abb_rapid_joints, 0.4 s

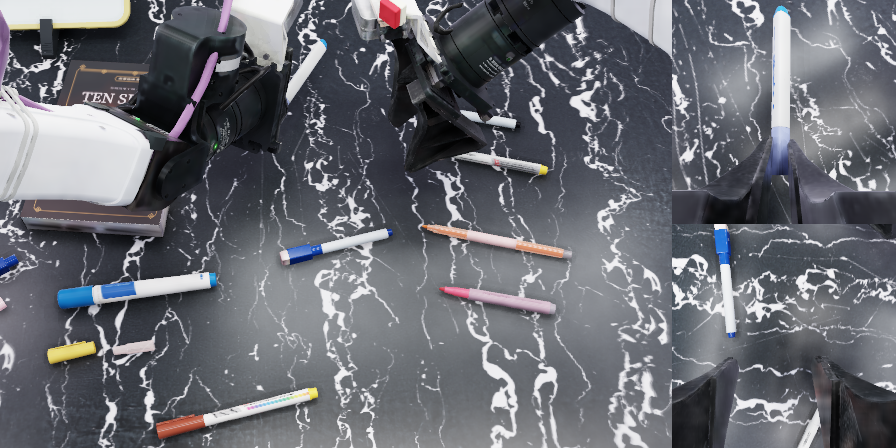R joints 17 121 99 -63 -50 -81, 371 -78 94, -17 74 -65, 98 21 -3, 49. L joints -32 111 59 24 -5 -3, 439 44 63, 80 -40 -44, -44 -90 1, 10. Camera -117 -2 701, 54 -2 -84, -2 -100 1
T_ROB_R: MoveAbsJ [17.2,120.8,99.1,-63.4,-50.4,-80.6], vmax, fine, tool0;
T_ROB_R: g_MoveTo 48.8;
T_ROB_L: MoveAbsJ [-32.3,110.9,59.3,23.7,-4.5,-2.5], vmax, fine, tool0;
T_ROB_L: g_MoveTo 10.4;

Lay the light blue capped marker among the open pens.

T_ROB_R: MoveAbsJ [20.6,118.6,96.8,-57.7,-49.5,-74.1], vmax, fine, tool0;
T_ROB_R: g_MoveTo 49.3;
T_ROB_L: MoveAbsJ [-27.0,104.0,53.0,20.4,21.9,11.9], vmax, fine, tool0;
T_ROB_L: g_MoveTo 0.0;
